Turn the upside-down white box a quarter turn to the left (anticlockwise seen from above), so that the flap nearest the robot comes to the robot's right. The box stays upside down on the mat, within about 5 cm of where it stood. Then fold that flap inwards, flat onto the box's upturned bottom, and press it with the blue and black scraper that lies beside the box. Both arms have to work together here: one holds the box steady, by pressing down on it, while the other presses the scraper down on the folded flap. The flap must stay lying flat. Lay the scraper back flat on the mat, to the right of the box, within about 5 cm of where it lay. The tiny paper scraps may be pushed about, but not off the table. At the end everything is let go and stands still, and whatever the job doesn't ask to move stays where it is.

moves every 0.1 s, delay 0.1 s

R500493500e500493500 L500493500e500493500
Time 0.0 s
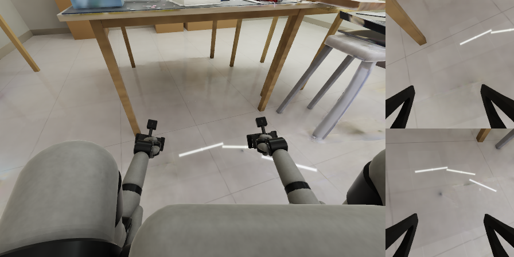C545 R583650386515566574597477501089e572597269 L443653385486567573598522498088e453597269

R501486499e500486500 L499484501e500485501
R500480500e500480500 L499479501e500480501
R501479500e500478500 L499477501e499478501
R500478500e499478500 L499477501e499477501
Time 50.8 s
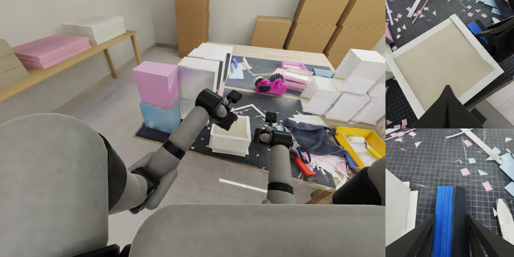C545 R581639380516570570597501476044e552602267 L535610372546577543569499428000e466585291

R503498506503502498490 L502489502
R502499506 L501494501
R502497505 L501497500
R501493506 L500497500
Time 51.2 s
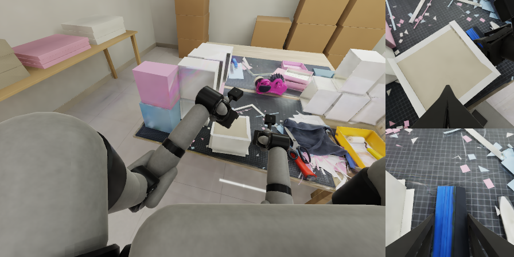C545 R582642380518569570597500475044e551602267 L536607373547576544569500427000e465585291

R502491507 L500498500e497496503
R502491507 Le497496503
R502491506
R502490507
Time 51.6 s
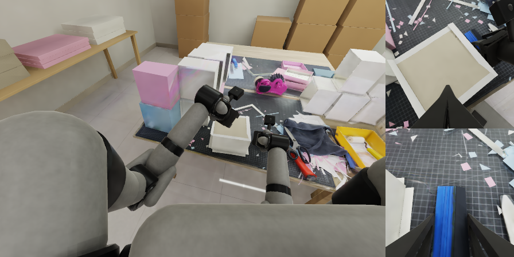C545 R581643380518569570597500475044e551602267 L536606373548576544568499427000e465584292

R502492505
R501493504
R501496502
R501498501
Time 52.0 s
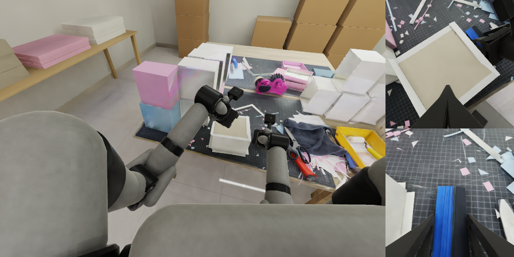C545 R582641381519568571597500475044e551602267 L536607373548576545569500427000e465584292

hold
hold
hold
hold
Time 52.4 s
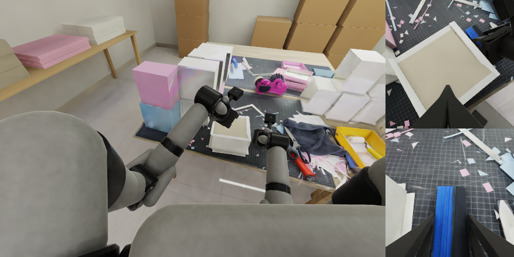C545 R582641381519568571597500475044e551602268 L536607373548576544569500427000e464584292

R500504500
R500509500
R499512499
R499511498
R499508498
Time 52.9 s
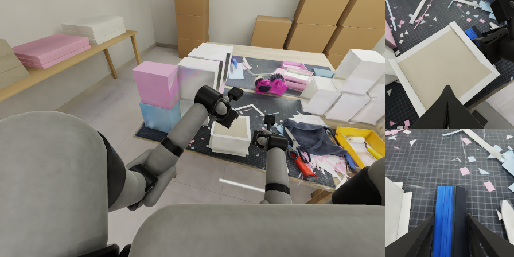C545 R582643382519567571597500475044e551602268 L536607373548576544569500427000e464584292

R500506498
R499503499499500501514
R499501499499500501507
R499500499499500501514
